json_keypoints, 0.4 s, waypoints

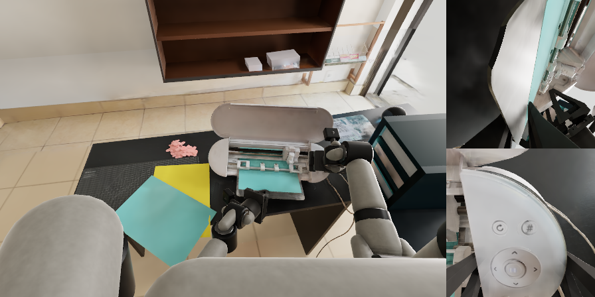R 566 -281 77, 55 -5 -83, -9 -100 -1, 69. L 464 -76 44, 74 -57 -37, 43 -2 90, 13. Base. Camera 66 58 687, 69 1 -73, 1 -100 -1
{"right": {"points": [499.7, -275.8, 176.5, 570.4, -237.0, 77.1, 562.1, -326.0, 76.6]}, "left": {"points": [375.7, -8.3, 88.5, 471.3, -76.6, 59.3, 456.9, -76.0, 29.4]}, "base": [0.0, 0.0, 0.000]}

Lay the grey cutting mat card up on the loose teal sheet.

{"right": {"points": [499.8, -275.4, 174.7, 569.0, -244.6, 74.6, 561.9, -318.3, 74.4]}, "left": {"points": [339.7, 8.2, 93.4, 430.6, -63.3, 59.9, 422.1, -62.7, 41.7]}}
